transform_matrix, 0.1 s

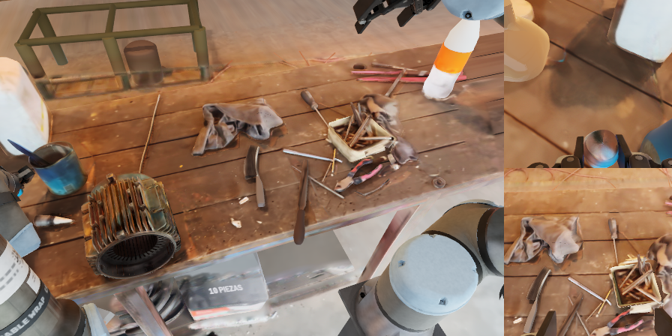R 376 -413 447, 52 0 -86, 0 -100 0, 88. L 546 420 68, 63 23 -74, 50 -85 16, 32. Camera -127 -3 715, 64 -21 -74, -30 -95 0
right matrix: 0.856 -0.001 0.518 0.376 0.000 -1.000 -0.002 -0.413 0.518 0.001 -0.856 0.447; gripper: 0.088
left matrix: 0.592 0.503 0.630 0.546 0.473 -0.849 0.234 0.420 0.652 0.160 -0.741 0.068; gripper: 0.032

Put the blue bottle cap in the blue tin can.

left matrix: 0.608 0.475 0.636 0.547 0.480 -0.858 0.181 0.413 0.632 0.195 -0.750 0.084; gripper: 0.000
